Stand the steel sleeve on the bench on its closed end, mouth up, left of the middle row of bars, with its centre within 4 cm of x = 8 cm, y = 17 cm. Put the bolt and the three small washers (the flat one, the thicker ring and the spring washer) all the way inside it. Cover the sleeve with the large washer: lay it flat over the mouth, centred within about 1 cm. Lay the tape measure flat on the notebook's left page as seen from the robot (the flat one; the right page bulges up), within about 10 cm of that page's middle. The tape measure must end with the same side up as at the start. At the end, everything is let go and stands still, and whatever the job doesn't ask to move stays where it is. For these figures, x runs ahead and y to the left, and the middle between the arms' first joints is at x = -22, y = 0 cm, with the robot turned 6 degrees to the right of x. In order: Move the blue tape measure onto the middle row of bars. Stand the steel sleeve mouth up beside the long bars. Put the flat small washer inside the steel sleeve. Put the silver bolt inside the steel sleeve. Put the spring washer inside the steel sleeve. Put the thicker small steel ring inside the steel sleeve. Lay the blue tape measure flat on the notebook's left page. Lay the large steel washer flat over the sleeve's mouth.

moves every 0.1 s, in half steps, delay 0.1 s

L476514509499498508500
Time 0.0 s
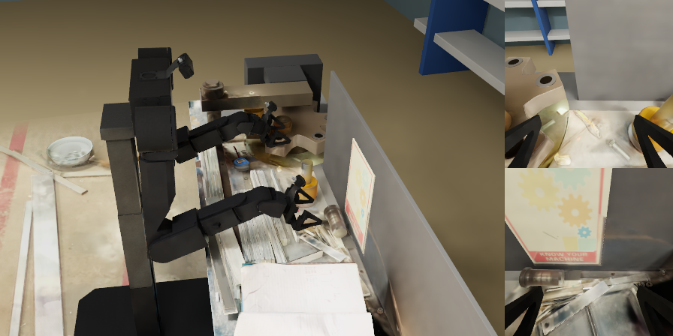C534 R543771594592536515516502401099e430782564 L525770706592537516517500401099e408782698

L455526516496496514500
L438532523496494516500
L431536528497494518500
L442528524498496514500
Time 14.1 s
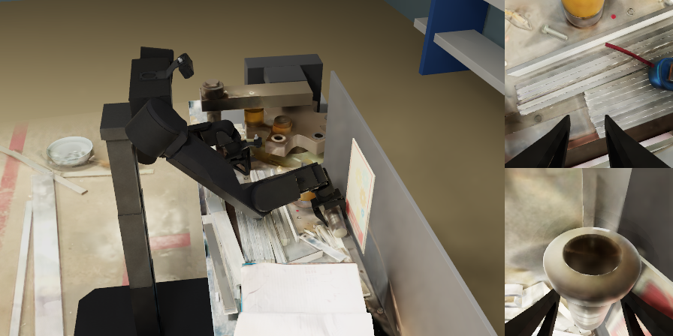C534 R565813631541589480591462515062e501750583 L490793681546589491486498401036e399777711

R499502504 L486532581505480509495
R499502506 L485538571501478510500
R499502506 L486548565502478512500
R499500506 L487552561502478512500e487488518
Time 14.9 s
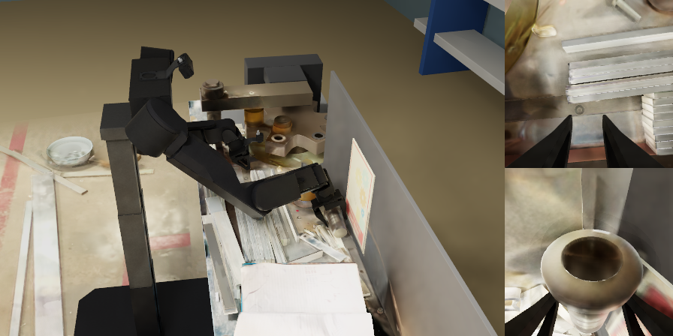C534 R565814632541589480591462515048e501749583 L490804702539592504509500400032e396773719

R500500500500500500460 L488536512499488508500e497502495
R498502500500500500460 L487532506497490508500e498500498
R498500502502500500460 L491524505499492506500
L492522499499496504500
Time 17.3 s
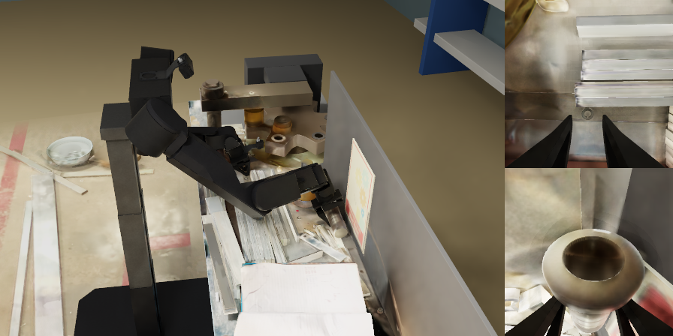C534 R566814632541589480591461515048e501749583 L489813704536593507518500402032e395774719

R508490503 L496524497
R508490499 L497522495
R510488499 L499520494
R512484500 L499518492
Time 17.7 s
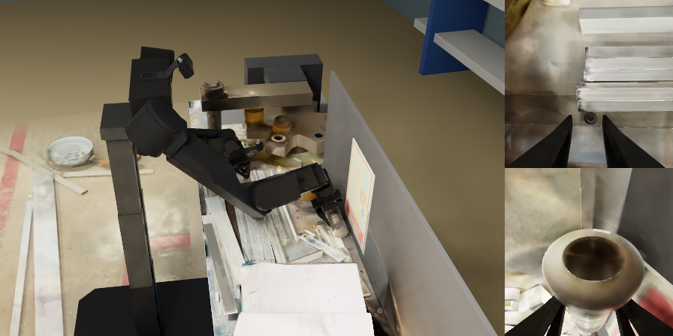C534 R566814632541589480591462515048e501749583 L488816705536593508519501402032e395774718

R514482500 L498518490
R516482500 L500516488
R516482500 L499512490
R516482500 L499506490e504500503
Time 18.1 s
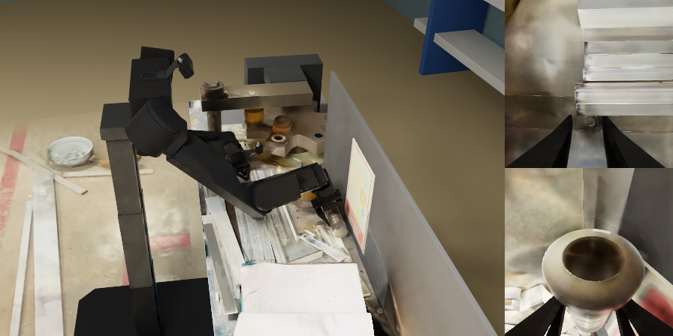C534 R565814632541589480591462516048e501749583 L488819705535593508519501402032e395774718

R516482500 L501504492e504500503
R516482500 L501504490
R516482500 L501504490
R516482502 L501504490
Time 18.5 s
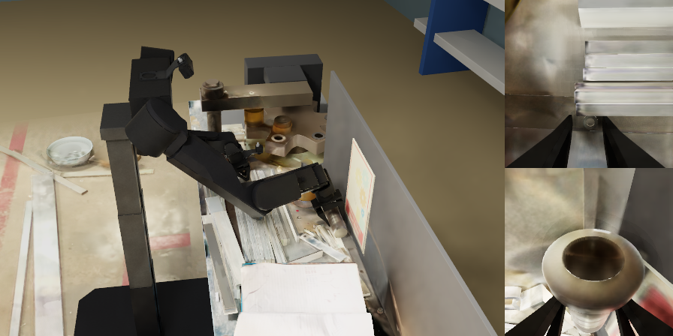C534 R565814632540590480591463516048e502749583 L488819705536593508519501402032e395774718

R514482502 L501504492
R514484504 L501504492
R511484506 L501504492
R511484508 L501504492
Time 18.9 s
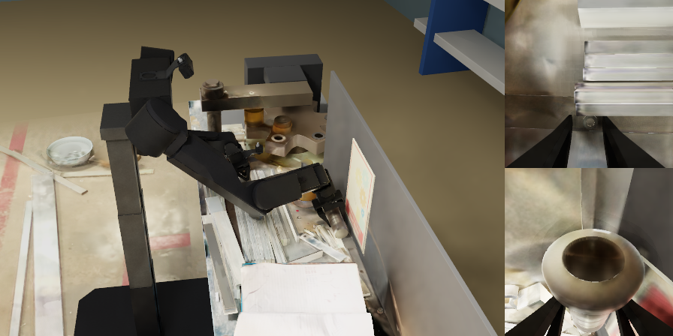C534 R566814631540589479592463515048e502748583 L488819705536593508519501402032e395774719

R509486507 L501504492
R505480507 L501504492498502502469
R499478506 L501504492498502502469
R497478508 L502502500500500500482
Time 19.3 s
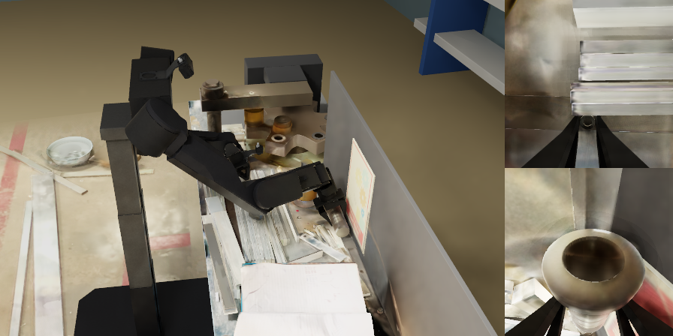C534 R567811631540589478592463515048e502748583 L488819705536593507519500402014e395774719

R495480503 L502500498500500500487
R494484497 L500500500500500502487
R493488495 L502498500500500500487
R493496493
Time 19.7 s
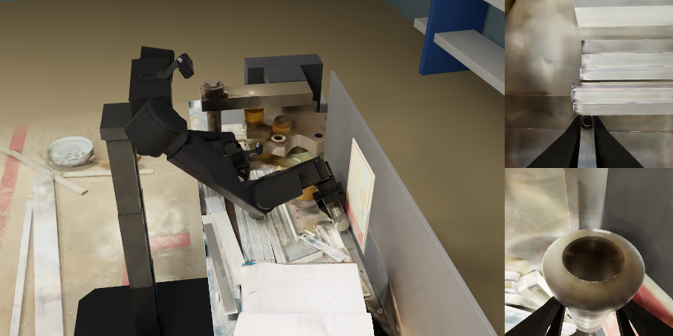C534 R567806633541589480591461515048e502748583 L488819705536593507519500402014e395774719

R493506491
R491510493
R491510493
R491510493
R491510493
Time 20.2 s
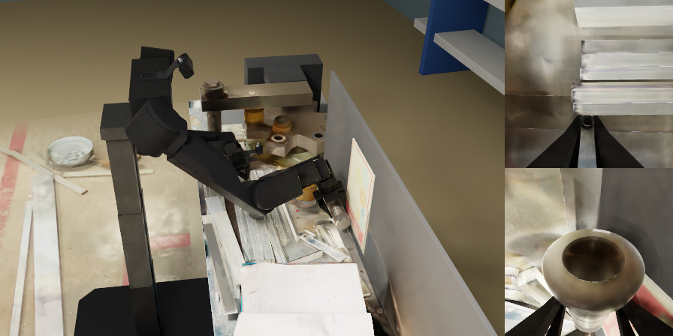C534 R567805633542589480591461515048e502748582 L488819705536593507519500402014e395774719

R491512493
R493510495
R494506499
hold
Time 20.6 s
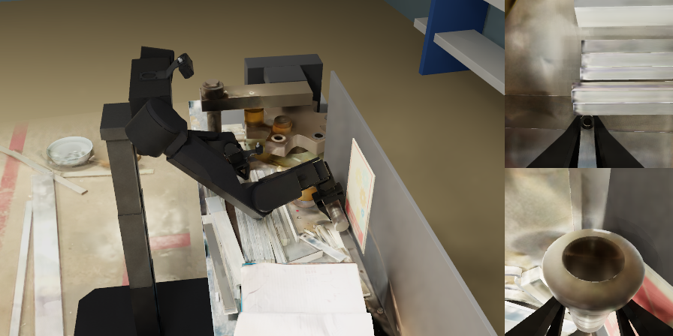C534 R565807632541589480591462515048e501749581 L488819705536593507519500402014e395774719

hold
hold
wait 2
R495474503
R489446506504500501490
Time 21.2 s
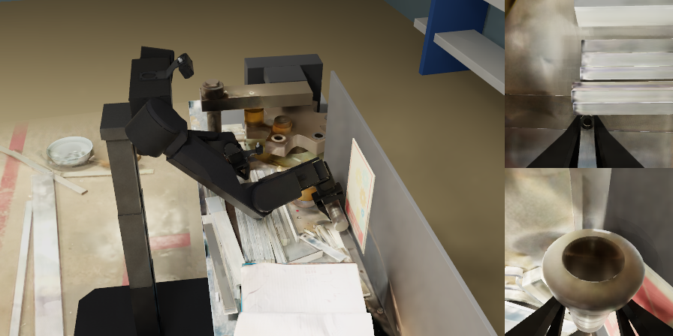C534 R565806631540589479592463515048e501750581 L488819704536593507519500402014e395774719

R479432517514498498490
R470428522520498499490
R465440521522498501490
R452454521524498502490 L498496500
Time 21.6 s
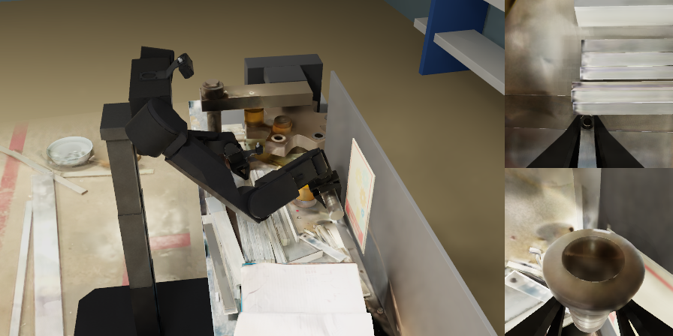C534 R559793634538592489592463511048e497754577 L488819704536593507519500402014e395774719

R442462522526500502490 L498492500
R438468523526498502490 L502488500
R435474527528498504490 L502486502
R436476525524496500490 L503482505
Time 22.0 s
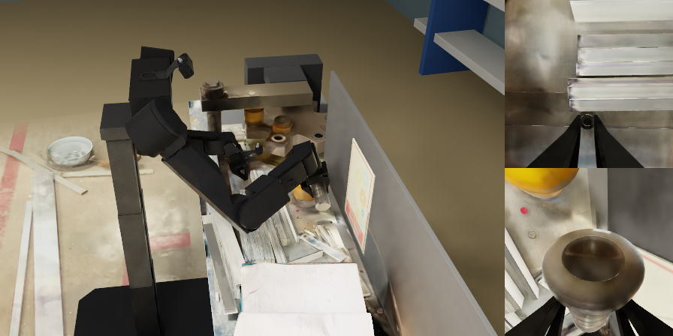C534 R547786639534594506594466502048e491759572 L487818703534594506518500402014e395774719

R439482519522494499490 L505482507
R427494532526494504490 L503480509501500494490
R423492541531496507490e472518474 L499476510501500492490e491488519
R432486538529498506490e482508471 L496476512503500492490e489488521
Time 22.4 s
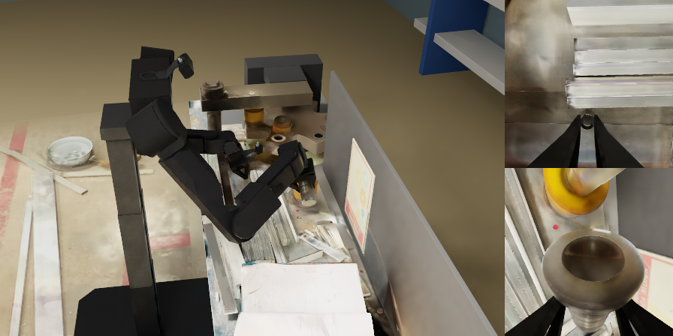C534 R535784643531592522595469495048e486762566 L488816703536593505518498402014e395773719

R436486535522494499490 L490480511505502495490
R434494537528498504490 L489480504
R427500542527496506490e465524489 L489480506501500494490
R428496550529496506490e469520491 L490474511501500492490
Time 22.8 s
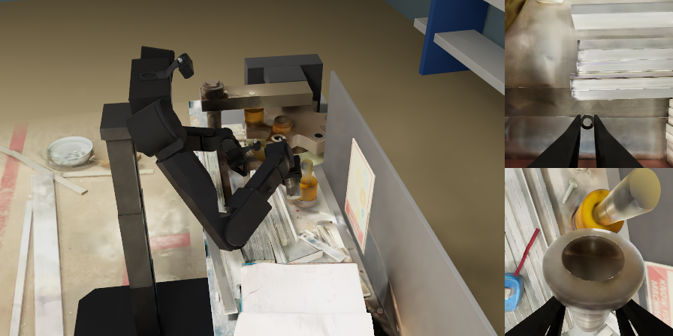C534 R524783648529588537596472490048e481766562 L486813703538592505517499401014e393772722

R432490553530492502490 L488470514503500492490
R432494549528494504490 L489468517503500490490
R427502554527496506490 L489464519504500488490
R429498566533496507490 L487462520504500488490
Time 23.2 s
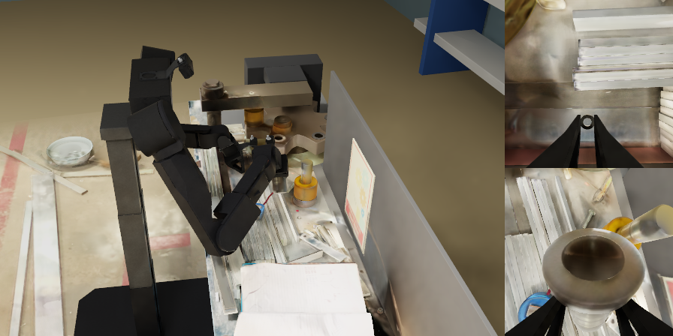C534 R514783654528582551596476487048e474770561 L484809703542591505515499401014e390770723

R431490567533494507490e461526520 L487462518503500490490
R433490569531494507490e460526522 L489460521504500488490
R435494569532494505490 L491458523502500486490
R436498565531496507490 L489464523503500490490
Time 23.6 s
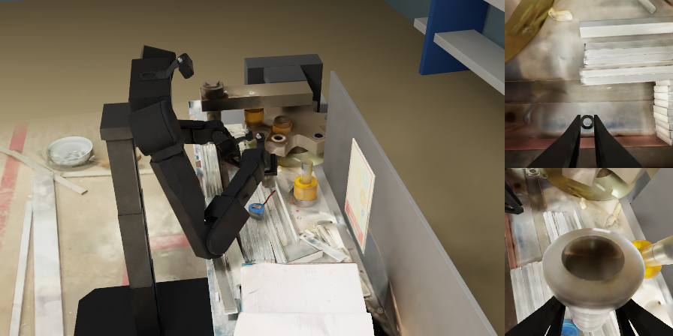C534 R506782664526571566597481483048e466774563 L481803705547588505513498401014e385767725

R429502572531494509490 L490460527504500488490
R432502577535494507490 L492456529504502486490
R439500570531494509490 L489460531506500489490
R437516568529494510490 L492460529504500488490
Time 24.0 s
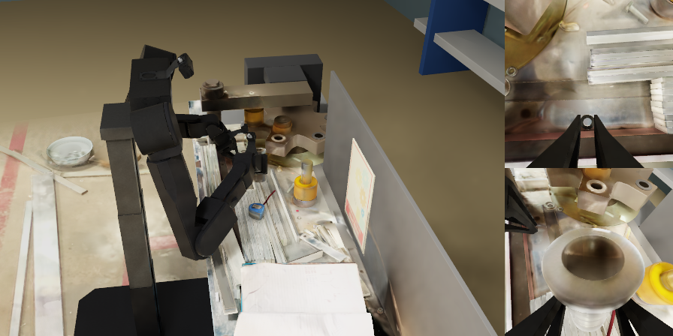C534 R497783674523558578597487481048e458778567 L479797708552585505512499401014e380763728

R441524572533496509490 L494458527502502486490
R444524564527496512490 L491462531506500489490
R443538560525494512490 L491464533506500489490
R449544559529494508490 L493462531504502486490
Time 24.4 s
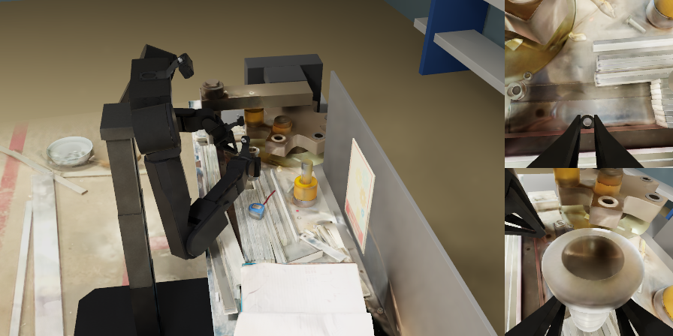C534 R491788682521543588598493480048e452781570 L479792711559581504510497401014e376758732

R452552553525496512490 L488464537506500489490
R458552540515496510490 L494470529505500491490
R463540531509496507490 L495474521503500492490
R469524530509496505490 L497476520503500492490
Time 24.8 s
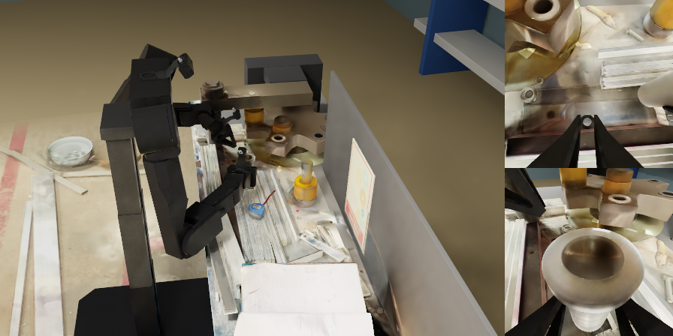C534 R489800686520537591598497480048e449781571 L477788715563578504509498400014e372754734

R469512530512496504490 L497478520505500495490
R469508530510494503490 L497482518505500495490
R467504530510494503490 L498482516503500494490
R469500532510494503490 L496484514
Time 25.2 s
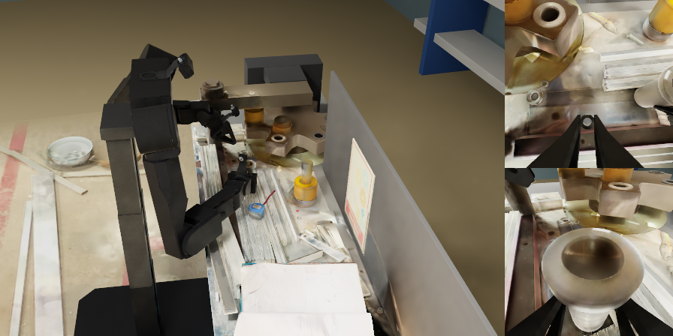C534 R489805685520536591598498479048e449781571 L476786717564577504508498400014e371752735

R469496532510496503490 L500482514505500495490
R471498530510496503490 L500482514503500494490
R469502530510494503490 L496484514
R470502528508494503490 L498486514505498495490
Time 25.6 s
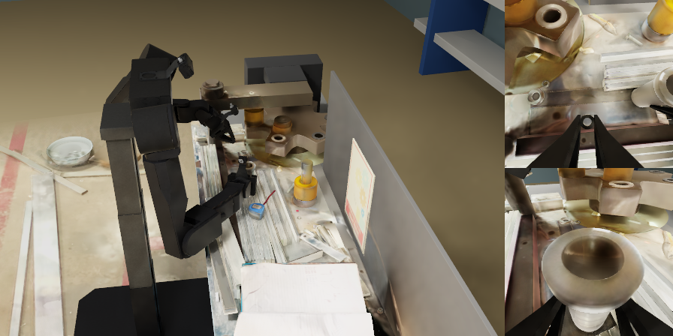C534 R489806686521534592598499479048e449781571 L476785718565576503508498400014e370750736

R470502528505494505490 L501486510505500495490
R470500526503494505490 L499490508
R472500524504496503490 L501488508
R472500524504496503490 L501488510
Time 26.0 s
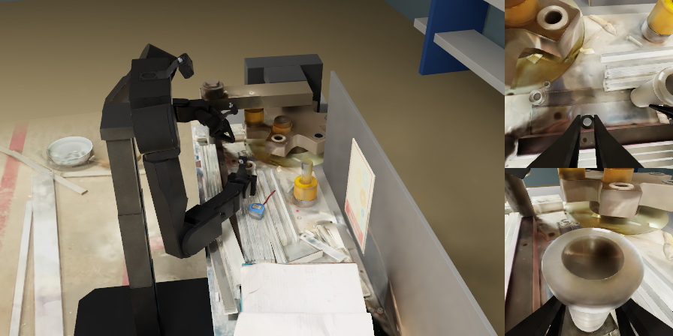C534 R489806687521533592598499479048e449782572 L476785718566575504507498400014e369750736

R468500524504494503490 L501492506
R473500520503496505490 L499496504
R480500511
R489502504
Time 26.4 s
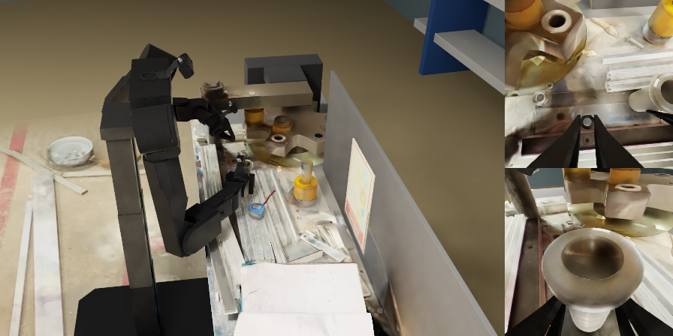C534 R487806689519532593598500480048e448782573 L476784719566575504508499400014e369749736

R492502501
R494500501
R496504501
R498508502
R498508500
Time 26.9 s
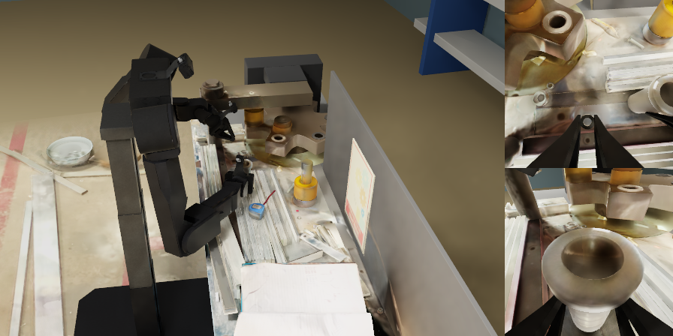C534 R486806690519531593598500480048e448782574 L476784719566575505508499400014e369749736

R498508500
R498508498
R498508498
R498508498
R500508498
R500508498
R498508498
R498508498498500500525
R500506498498500500525
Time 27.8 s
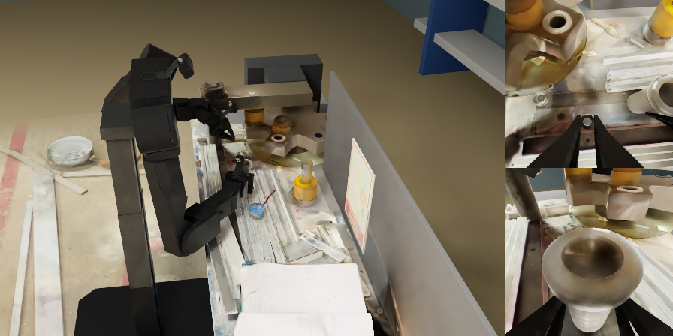C534 R486806690519531593598500480049e448782574 L476784719566575505508500400014e369749736

R499508496498500500522
R502514488496500499505
R504516486
R504514486
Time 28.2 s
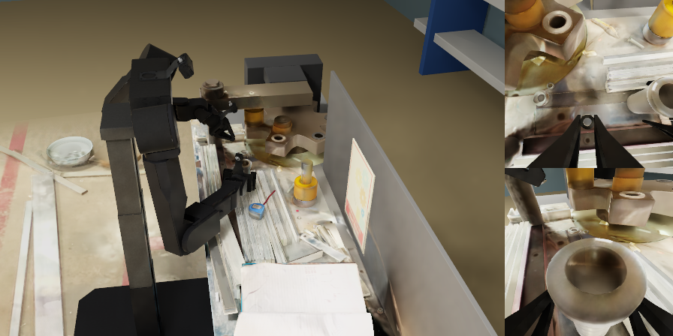C534 R485804692518529594598501481071e448782574 L476784719566575505508500400014e369749736

R499504467 L504500486
R493494448 L508500475
R490484442496498501500 L512498459
R488480448493498503500 L519496454494500497490
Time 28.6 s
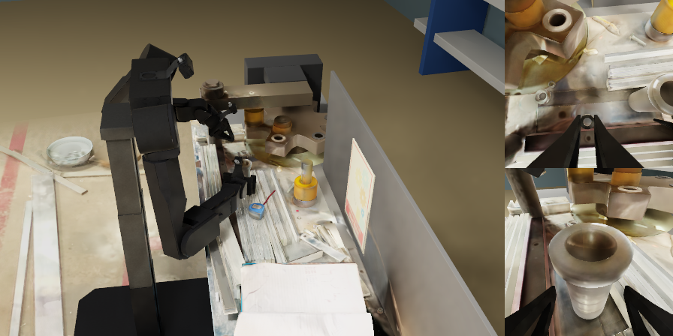C534 R484806684517534593598499483071e447781569 L475784717565576507508502400014e370751735

R502472460486494500500 L521492451495500495490
R505472468478488499500 L522490445
R522466475474486496500 L519490438494502497490
R541456480473486494500 L524486437494502497490
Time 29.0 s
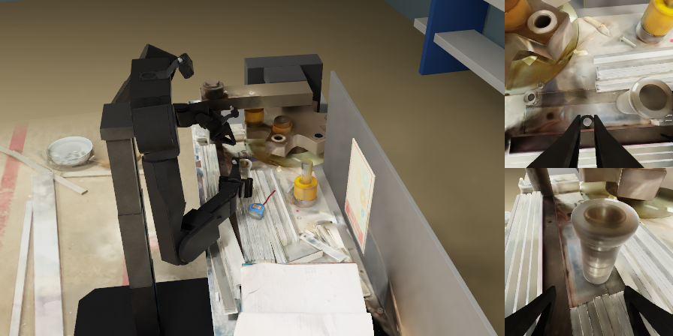C534 R481805676508552585600500491071e450780563 L478783709565576507508502400014e373758729

R561450485475488492500 L523490439494502497490e530552448
R567452486475488494500 L525492439495502495490e528550446
R579456485477490495490 L522498447495500495490
R586456491481490493490 L523500453494502497490
